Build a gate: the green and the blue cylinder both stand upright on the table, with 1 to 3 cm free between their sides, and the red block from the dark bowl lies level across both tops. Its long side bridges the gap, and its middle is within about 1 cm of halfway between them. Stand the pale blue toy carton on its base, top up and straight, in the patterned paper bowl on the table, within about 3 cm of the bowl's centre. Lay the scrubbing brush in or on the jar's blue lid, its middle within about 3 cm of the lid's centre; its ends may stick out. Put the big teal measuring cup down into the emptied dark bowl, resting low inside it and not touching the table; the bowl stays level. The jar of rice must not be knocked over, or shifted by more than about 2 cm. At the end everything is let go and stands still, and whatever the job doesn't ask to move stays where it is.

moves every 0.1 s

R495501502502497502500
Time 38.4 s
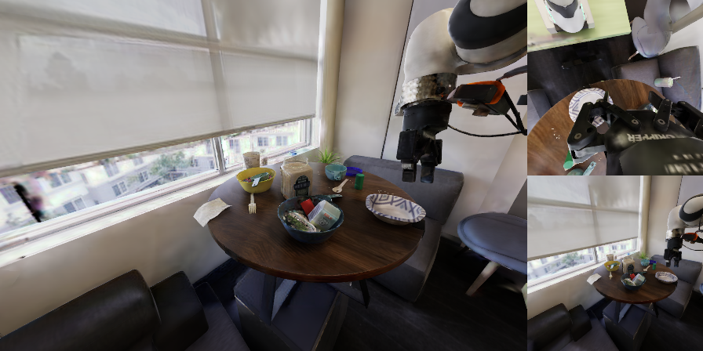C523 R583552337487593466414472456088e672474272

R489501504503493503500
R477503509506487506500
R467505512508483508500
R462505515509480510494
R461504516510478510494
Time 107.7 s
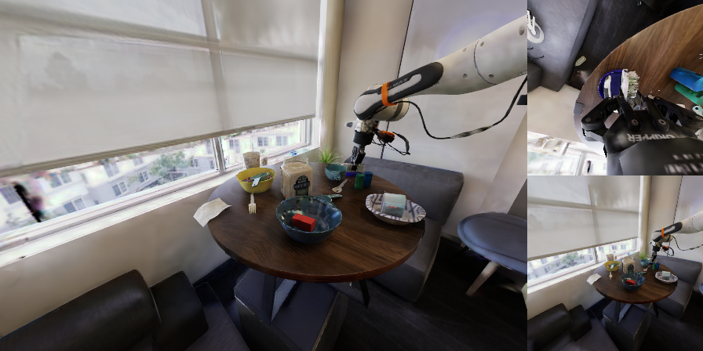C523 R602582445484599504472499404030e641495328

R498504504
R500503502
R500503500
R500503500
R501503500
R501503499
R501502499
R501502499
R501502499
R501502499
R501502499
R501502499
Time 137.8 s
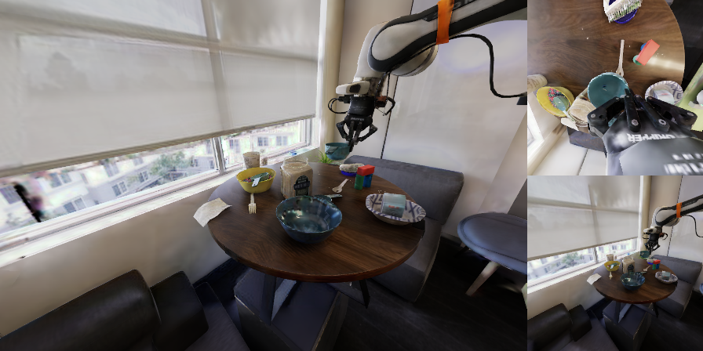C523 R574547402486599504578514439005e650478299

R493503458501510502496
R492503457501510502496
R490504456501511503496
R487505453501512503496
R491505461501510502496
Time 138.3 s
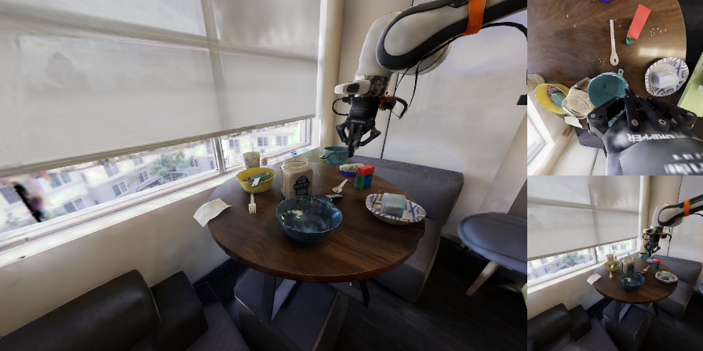C523 R568547388485599505569514429005e654476292

R489505460501510502496
R487505460501511502496
R484506456501512503496
R488505464502509503496
R486505464502510502496
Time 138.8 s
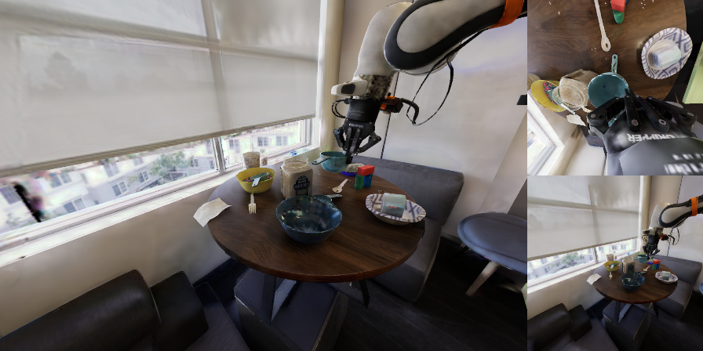C523 R560548375485599506559514421005e656475287

R484506464501511502496
R480507461501513503496
R485506468501509502496
R483507468501510502496
R481507468501511502496
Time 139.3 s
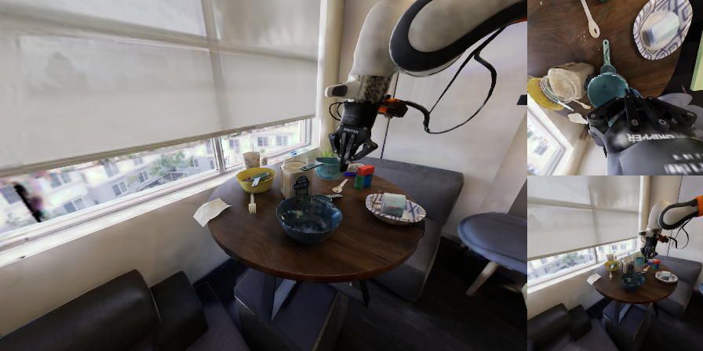C523 R552549363485599507548513413005e656474284

R476507466501513503496
R482507472501510502496
R480509472501510502496
R477511473501511502496
R472513470500513503496
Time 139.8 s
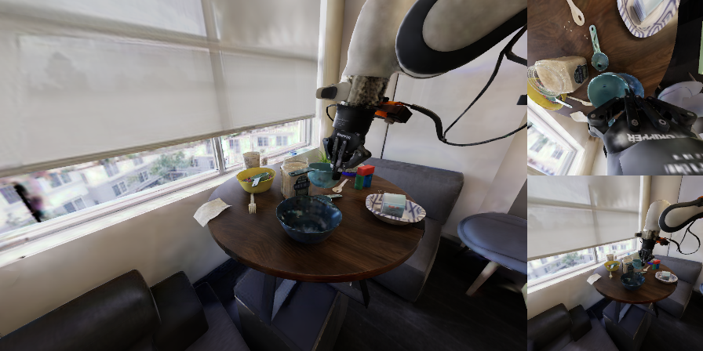C523 R544550354485598508537513408005e654474283

R478513476500510502496
R479522479501508502496
R479529482501507502496
R478536482501507502496
R482544484501506501496
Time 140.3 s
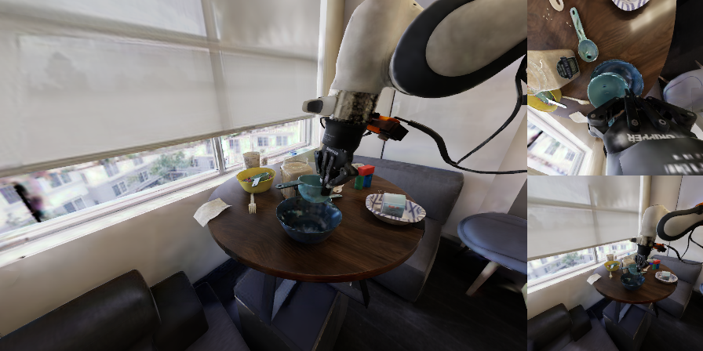C523 R534558344484598509525513404005e650475284

R487545488501504501496
R493539493
R498534497
R501528498
R503524498
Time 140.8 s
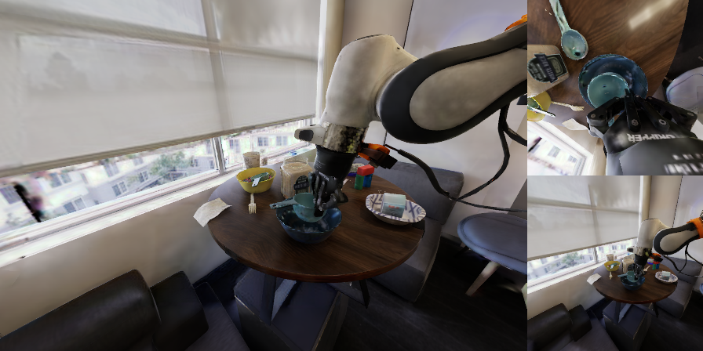C523 R530570343485598509523513403005e646476287

R503520497
R503517497
R503515497
R503515497
R503515497
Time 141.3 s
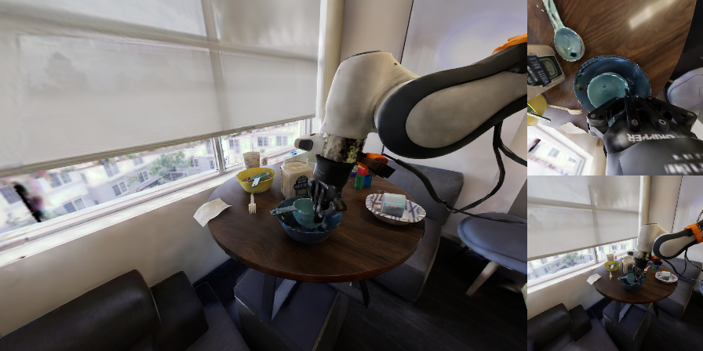C523 R530575343484598509522513403005e645477288

R503515497
R503513497
R503510497
R504508496
R504506496
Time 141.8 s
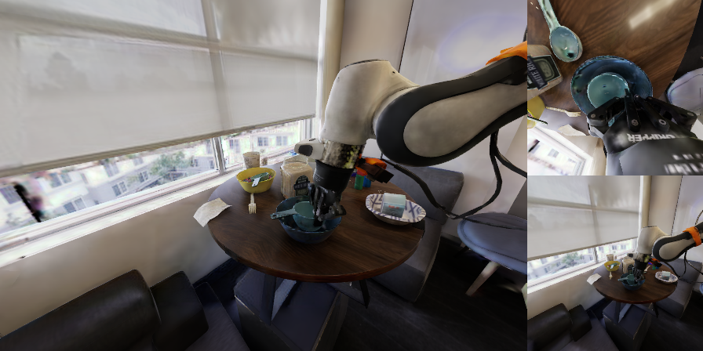C523 R530577343484598509522513403005e644477289

R504505496
R504505497
R504505497
R504504497
R504502498
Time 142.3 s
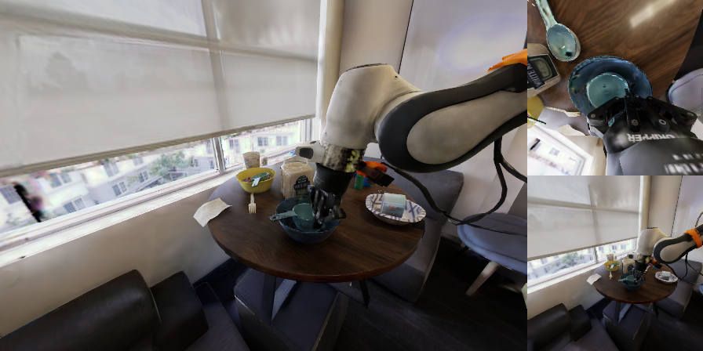C523 R530578342483598510522514404005e644477289

R505500499
R505499499
R505499499
R504500499
R502500500
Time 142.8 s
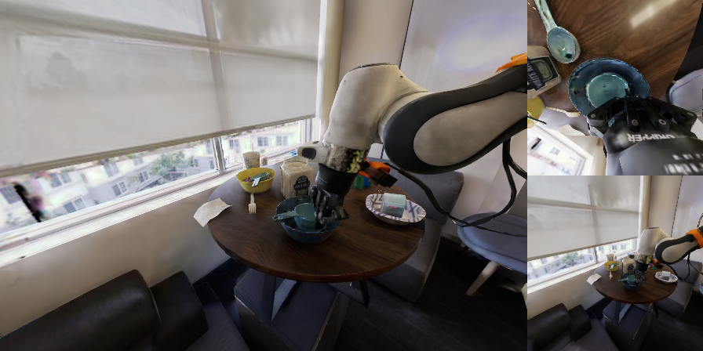C523 R531578342483598511522515404005e645477288

hold
hold
hold
R500500500499500500524
R500499500499500500524
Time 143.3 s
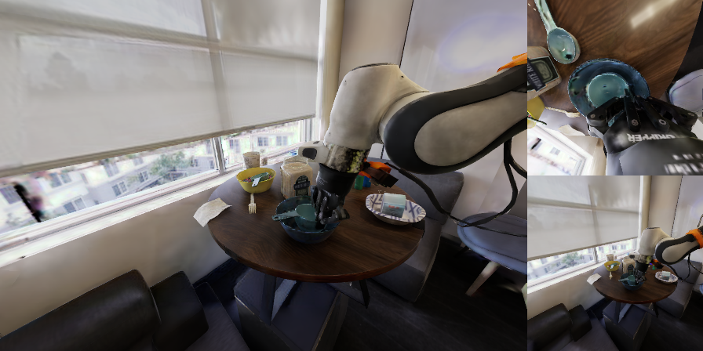C523 R531578342483598511522515404011e645476288

R499499500499500500522
R499499500499500500512
R499491498
R500483498
R502469497
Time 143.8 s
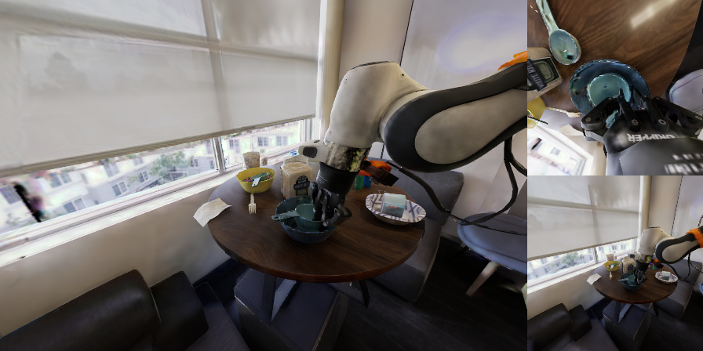C523 R532577342484598511522515404029e646476287

R503457496
R503447495499500500513
R503442495499499500513
R501444496499499500535
R500448496498498500525
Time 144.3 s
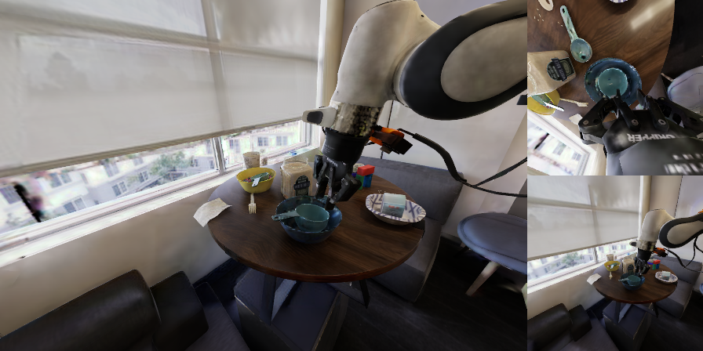C523 R533559341484598512521516403047e651475283

R498452497498498500540
R497455498498498500537
R496469499498498500528
R496482499498498500518
R496493499498498500509
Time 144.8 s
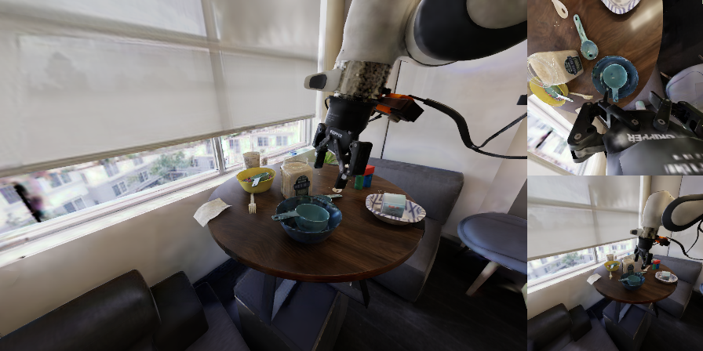C523 R534546341483598513520516403089e653474281

R496498499498498499500
R496499499498498499500
R496499499498498500500
R495499499
R495500500
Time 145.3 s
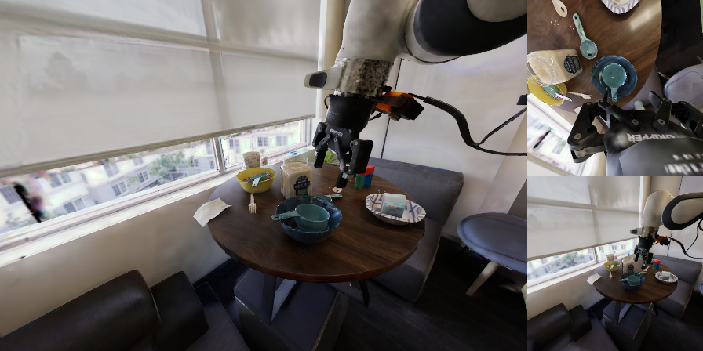C523 R534545341483598511522515403089e653474281

R496501501
R497501501
hold
hold
hold
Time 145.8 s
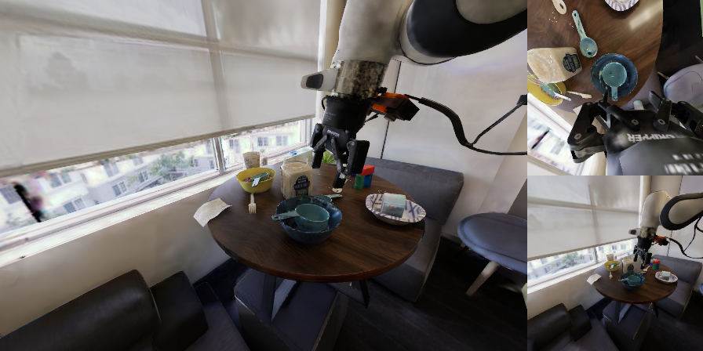C523 R532546341483598510522514403089e652475282

hold
hold
hold
hold
hold
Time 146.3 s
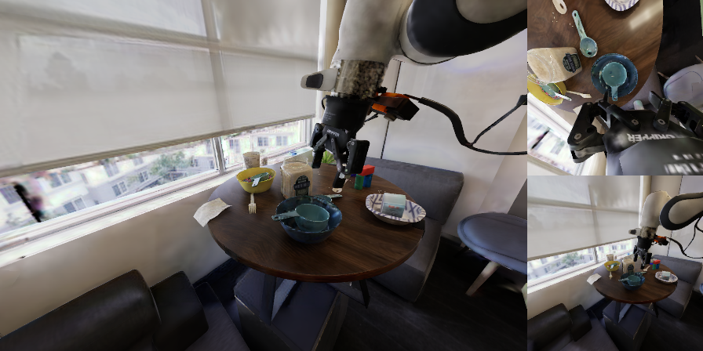C523 R532546341483598510522514403089e652475282

hold
hold
hold
hold
hold
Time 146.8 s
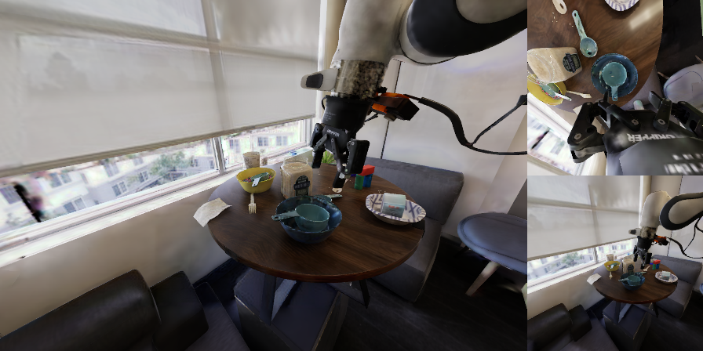C523 R532546341483598510522514403089e652475282

done
